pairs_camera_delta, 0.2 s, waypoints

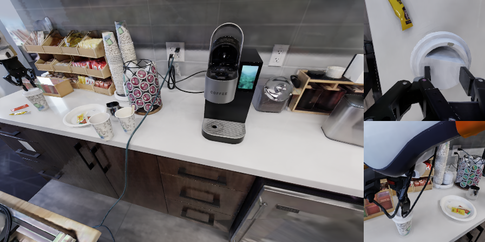R -883 -195 858, 6 78 62, 30 -60 74, 43. Camera 495, -3 -79 -61

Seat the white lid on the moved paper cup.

position x=-6 y=+8 z=+4 rotation rx=-0.4 ry=-1.1 rz=+1.4 grip=+1
